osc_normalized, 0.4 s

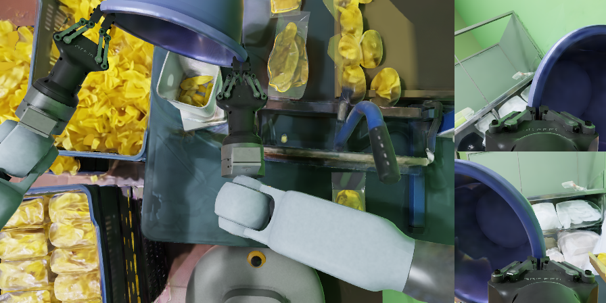R 700 24 281, 99 3 -13, 2 -99 -11, 6. L 752 229 373, 85 -52 4, -41 -71 -58, 6. Camera 463 -7 847, 7 9 -99, 1 -100 -9

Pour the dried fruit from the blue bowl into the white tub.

[0.128, -0.046, -0.039, 0.107, 0.336, 0.000, 1.00, 0.254, -0.081, -0.032, 0.115, 0.335, 0.003, 1.00]
